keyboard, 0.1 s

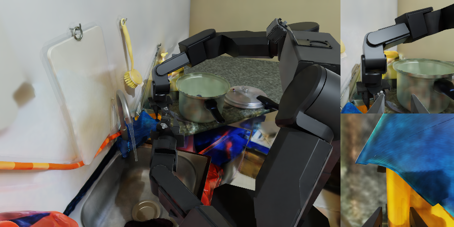R -51 624 885, -5 100 4, -96 -4 -27, 25. L 0 437 611, 11 -25 96, 99 -1 -12, 25. Camera 656, 0 57 82, 100 0 0

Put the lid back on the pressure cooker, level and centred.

R> x11
